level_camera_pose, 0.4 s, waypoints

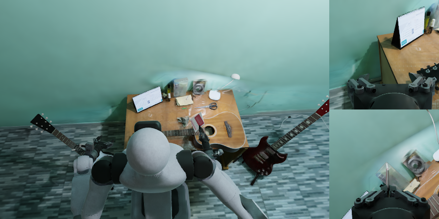R 246 1173 560, -19 1 98, 67 73 12, 5. L -401 1177 481, 18 59 79, 98 -1 -21, 90. Camera 1383, 0 86 51, 100 1 0
R561793390481501598567573512005 L400794370518559579598499479090

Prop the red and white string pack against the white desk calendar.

R544792406457513590582548532000
